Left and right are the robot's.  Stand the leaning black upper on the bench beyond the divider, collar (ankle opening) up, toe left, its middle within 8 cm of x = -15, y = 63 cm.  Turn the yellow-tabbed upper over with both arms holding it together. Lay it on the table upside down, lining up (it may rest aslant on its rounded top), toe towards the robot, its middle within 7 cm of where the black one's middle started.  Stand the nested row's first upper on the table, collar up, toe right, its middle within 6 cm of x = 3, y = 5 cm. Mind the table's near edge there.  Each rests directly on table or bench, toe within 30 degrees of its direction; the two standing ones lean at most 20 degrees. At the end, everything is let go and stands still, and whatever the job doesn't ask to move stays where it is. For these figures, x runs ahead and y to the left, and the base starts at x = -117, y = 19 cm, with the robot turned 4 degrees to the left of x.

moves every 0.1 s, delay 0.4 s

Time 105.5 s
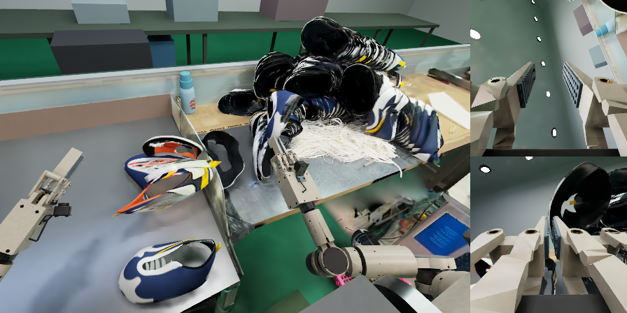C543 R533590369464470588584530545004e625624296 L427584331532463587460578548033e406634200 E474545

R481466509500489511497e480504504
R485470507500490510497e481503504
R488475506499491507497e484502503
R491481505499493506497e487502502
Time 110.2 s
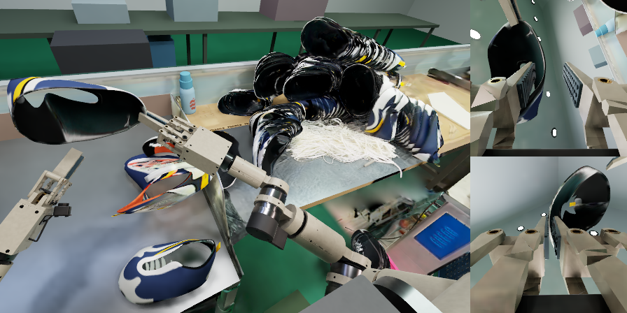C543 R458568347409471529471493404004e578626295 L427583333532463587460578548033e406633203 E474545

hold
hold
hold
L500500500500500500466
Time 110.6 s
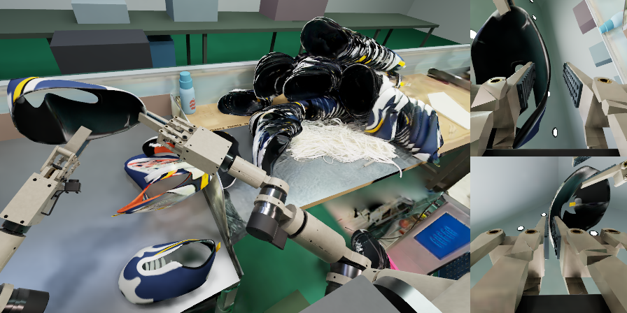C543 R458568347409471529471493404004e578626295 L430578341531463588459578547033e407630210 E474545

L500500500500500500466
L500500500500500500479
L500500500500500500495
L500500500500500500495
L500500500500500500495
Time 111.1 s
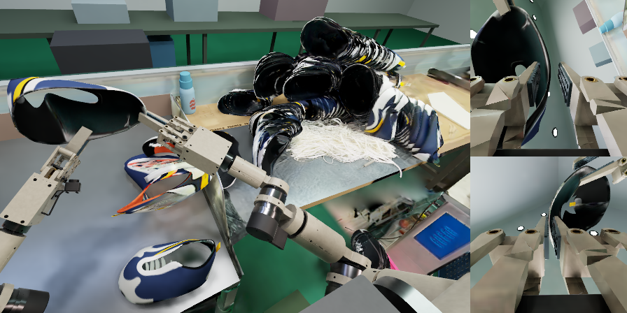C543 R458568347409471530471493404004e578626295 L430578341531463588459578547006e407630210 E474545

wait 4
R500500500500500500518
R500500500500500500518
R500500500500500500514
hold
hold
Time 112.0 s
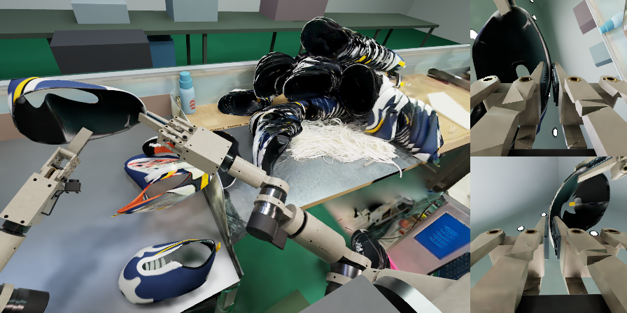C543 R458568347409471529471493404007e578626295 L430578341531463588459578547006e407630210 E474545

hold
hold
hold
hold
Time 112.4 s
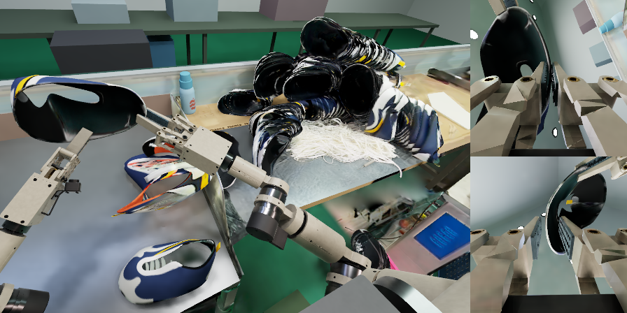C543 R458568347409471529471493404021e581627294 L430578341531463588459578547005e407630210 E474545

hold
hold
R513505497e512506495
R537513489e537514488
R540514487e541513487
R518508494e520505493
R503502499
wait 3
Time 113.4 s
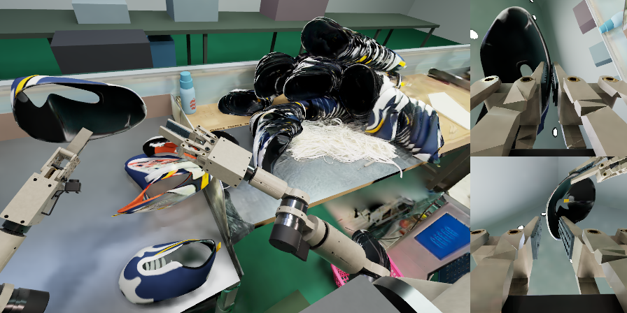C543 R471572343409470530471493405021e590630291 L430578341531463588459578547005e407630210 E474545

L499497498502499505496e495500500
L497489495508497518496e484498502
L496482491514494532496e472494504
L494479487519492542496e462491505
L494480486521492548496e457486505
L493485487521492548496e456483505
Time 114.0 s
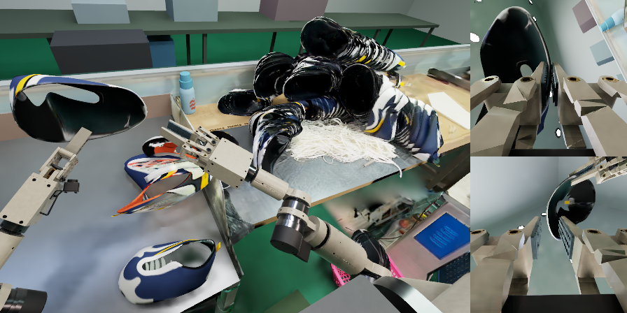C543 R471572343409470529471493404021e591630291 L429576340534462586448569551005e402629211 E474545

L491490488519493544496e461482503
L491495492515495535496e470484502
L494497496509497520496e482490501
L497499499503498507496e493496500
